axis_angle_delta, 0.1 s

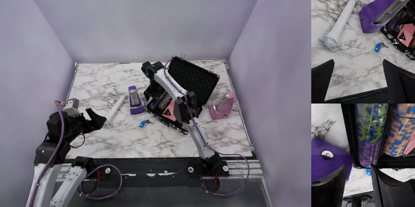R 384 -17 70, -1 3 -100, -58 -81 -2, 40. L 197 237 216, 82 -28 -50, -4 -89 45, 84. Camera -124 -47 905, 50 1 -86, -2 -100 -2

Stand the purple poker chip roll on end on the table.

right position: -0.7 -0.5 -0.2; rotation: -0.54 0.83 0.17 2.4; gripper: 4.0
